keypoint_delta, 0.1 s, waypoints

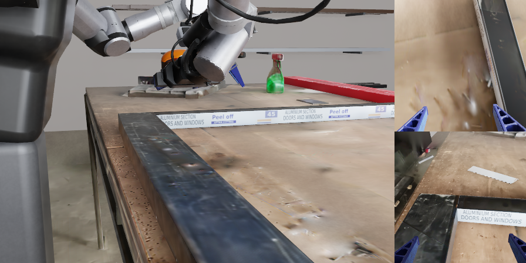R -50 112 1056, -38 29 88, 92 0 39, 91. L 136 130 1353, 57 81 11, 11 6 -99, 66. Camera 249, 0 21 98, 100 0 0

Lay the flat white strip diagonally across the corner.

R500500500505500502496500498 L486503508487507492491506501
